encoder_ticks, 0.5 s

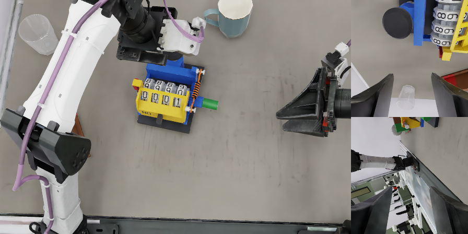R joints -3 80 54 -46 -65 22, 243 -157 183, 17 90 -40, -12 -38 -92, 60. L joints -24 120 133 -90 8 77, 397 138 209, 14 -22 -97, -96 19 -18, 60. Camera 14 6 891, 31 8 -95, 3 -100 -7
2014,2958,2665,1529,1310,2294,60,1773,3419,3561,1029,2140,2921,60

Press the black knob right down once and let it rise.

2014,2958,2665,1529,1310,2294,60,1853,3213,3335,1066,2165,3015,60
